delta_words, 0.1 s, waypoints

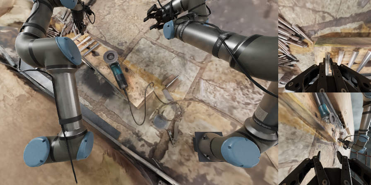R 53 531 627, -76 64 12, -64 -77 10, 60. L -457 707 746, -21 95 -23, 74 0 -67, 17. Camera 873, 0 94 33, 100 0 0

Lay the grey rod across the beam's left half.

R right 0 tipaway 0 close 1 L down 6 tipaway 0 close 17
